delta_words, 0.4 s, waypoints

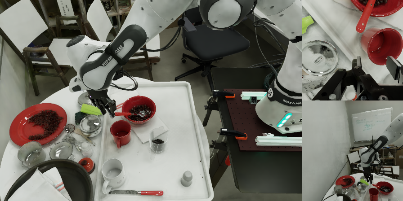R -181 738 589, 18 98 -12, 81 -22 -54, 44. Camera 889, 0 74 67, 100 0 0

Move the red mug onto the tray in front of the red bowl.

R right 15 down 78 near 10 tipleft 1 open 1
